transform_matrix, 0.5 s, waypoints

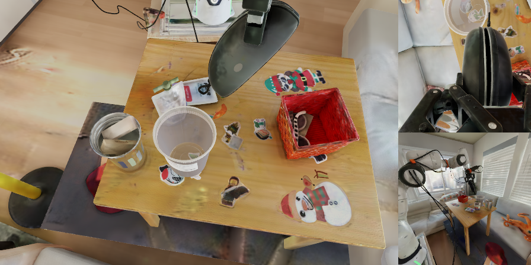R 712 14 318, 37 -6 -93, -86 37 -36, 66. Camera 989 -67 557, -46 0 -89, 1 100 -1
matrix: -0.360 -0.858 0.365 0.712 -0.929 0.366 -0.058 0.014 -0.084 -0.360 -0.929 0.318; gripper: 0.066

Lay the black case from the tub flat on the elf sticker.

matrix: 0.083 -0.900 0.429 0.613 -0.903 -0.250 -0.350 0.127 0.422 -0.358 -0.833 0.258; gripper: 0.025
